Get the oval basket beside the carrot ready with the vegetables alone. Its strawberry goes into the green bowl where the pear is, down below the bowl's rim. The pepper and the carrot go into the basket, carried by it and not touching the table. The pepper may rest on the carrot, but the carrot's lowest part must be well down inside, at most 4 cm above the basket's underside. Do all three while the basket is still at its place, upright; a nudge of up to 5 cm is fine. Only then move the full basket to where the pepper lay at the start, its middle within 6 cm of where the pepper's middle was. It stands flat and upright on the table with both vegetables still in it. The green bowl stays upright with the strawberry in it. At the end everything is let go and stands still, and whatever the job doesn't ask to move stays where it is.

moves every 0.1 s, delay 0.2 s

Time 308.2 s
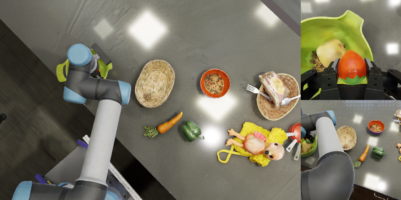C583 R442813319500600499563500422036

R449489497500517500490
R457491497500515500490
R465492497500512500490
R475494498500508500490
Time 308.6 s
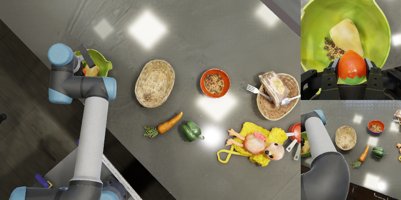C583 R427810319500600500549500413036

R484496499500505500490
R491497500
R496498501
R498498501
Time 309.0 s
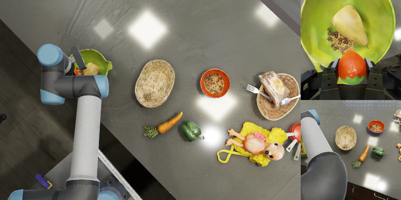C583 R420809318500600500542500409036

R499498501
hold
hold
hold
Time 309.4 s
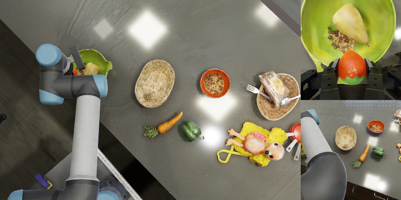C583 R420809318500600500541500409036

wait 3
R501506501500502500490
R500512503500503500490
R500517504500505500490
R500521505500506500490
R500524505500506500490
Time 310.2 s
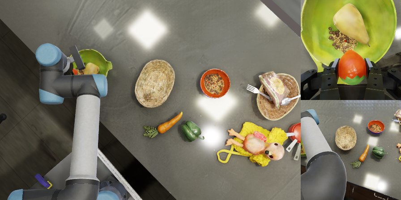C583 R419809319500600500540500408036

R500525506500507500490
R500525506500507500490
R500526505500507500490
R500525505500507500490
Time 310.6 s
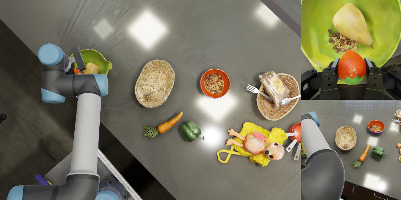C583 R419814320500600500535500407036

R500525505500506500490
R500520504500505500490
R500519503500505500490
R500518503500504500490
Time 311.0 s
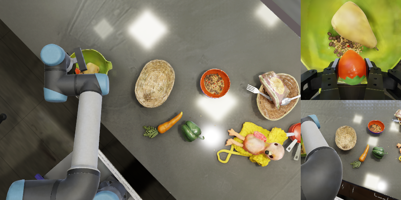C583 R419820322500600500530500405036

R500517502500504500490
R500516502500503500490
R500516501
R500515501
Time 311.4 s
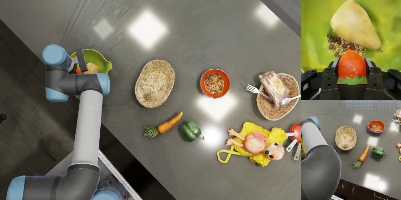C583 R419824323500600500527500404036

R500514500500502500490
R500511500
R500510499
R500510499
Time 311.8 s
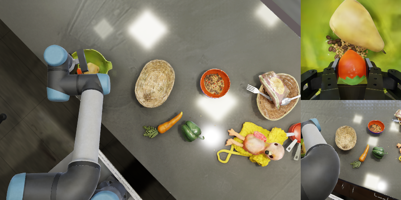C583 R419827323500600500525500403036

R500509499
R500509499
R500509499
R500508499
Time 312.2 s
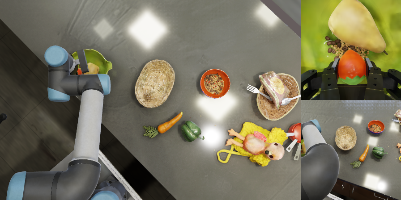C583 R419829323500600500524500403036

R500508499
R500507499
R500506498
R500506498
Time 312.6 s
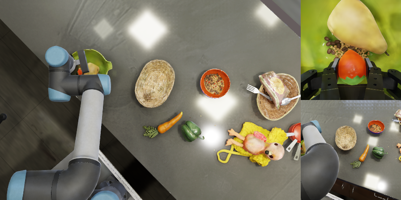C583 R419831323500600500524500403036

R500506498
R500506499
R500506499
R500506499
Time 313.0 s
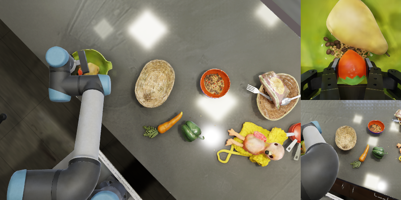C583 R419832323500600500524500403036

R500506499
R500506499
R500506499
R500506498
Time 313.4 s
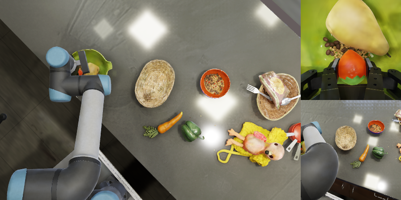C583 R419833323500600500524500403036

R500505498
R500504498
R500503499
R500503499
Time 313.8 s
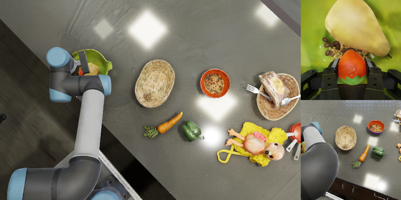C583 R419833323500600500524500403036

R500502499
hold
hold
hold
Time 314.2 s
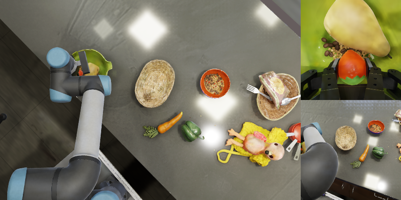C583 R419834323500600500524500403036

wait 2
R500499500500500500514
R500499500500500500514
R500498500500500500514
R500497500500500500514
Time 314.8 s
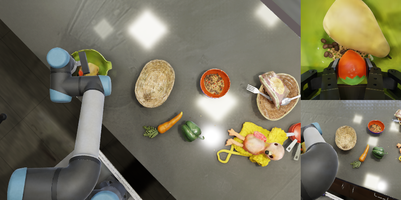C583 R419834323500600500524500403036

R500493500500500500514
R500488500
R500482501
R500477501
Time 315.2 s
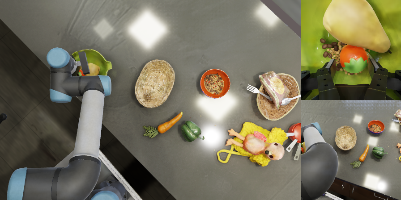C583 R419834323500600500524500403050

R500474502
R500473502
R500472502
R500471502
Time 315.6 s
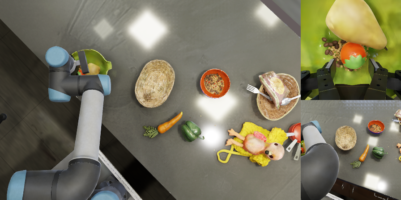C583 R419830323500600499524499403050

R500471502
R500471501
R500473501501500500506
R500475501501500500506
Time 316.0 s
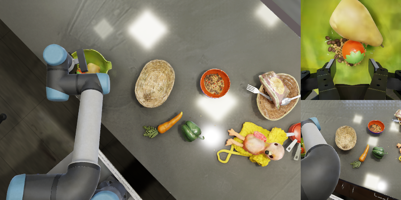C583 R419824323500600499524499403050

R500481501501500500506
R500486502500500500506
R500490502
R500493502
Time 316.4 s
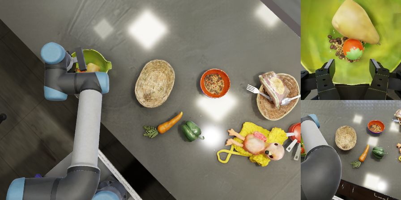C583 R419820323500600499524499403054

R500494501
R500496501
R500496501
R500497501
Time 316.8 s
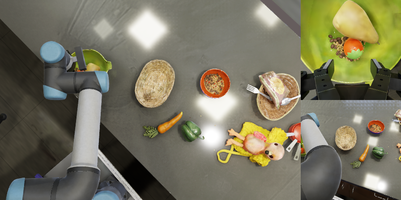C583 R419818323500600499524499403056

R500498501
hold
hold
hold
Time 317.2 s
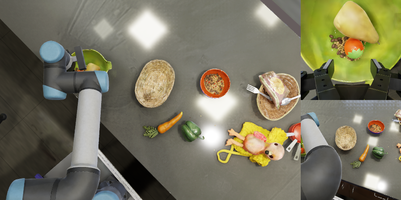C583 R419817323500600499524499403056

hold
R504501500
R515501499500499500500
R532501497500498500500
R553501494500497500500
R574502489500496500500
R592502483500495500500
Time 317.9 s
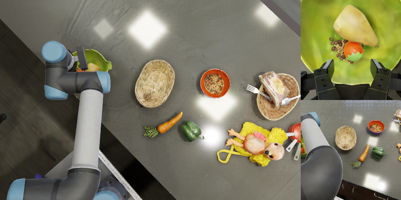C583 R422817323500600500525500403056

R608503475500494500500
R619504465500493500500
R626505455500492500500
R598505461500494500500
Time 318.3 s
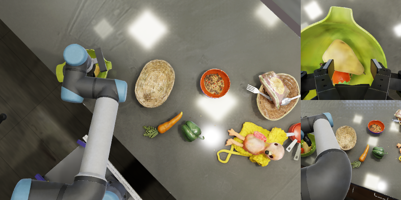C583 R443817320500600500529500404056

R598506453500493500500
R598508444500493500500
R603509433500492500500
R604511422500491500500
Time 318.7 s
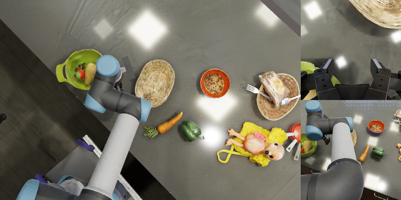C583 R470818310500600500534500406056

R578509437500493500500
R572510433500493500500
R565511431499494501500
R562512426499493501500
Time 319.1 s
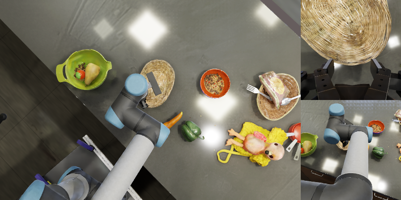C583 R493820294500600500541500409056

R558513424499493501500
R549513427500494500500
R540512435500494500500
R530511447500496500500
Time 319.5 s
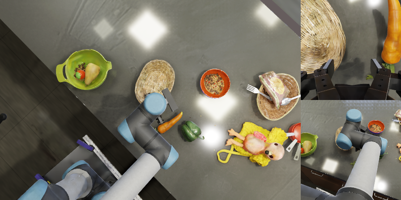C583 R508822277500600500546500411056

R520509461500497500500
R512507474
R506505485
R503503491
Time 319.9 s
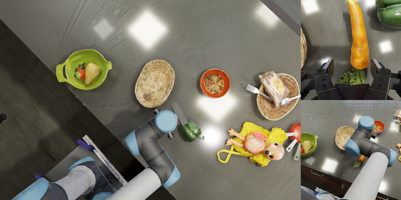C583 R517824264500600500549500413056

R501503495
R500502497
R500502498
R500502499
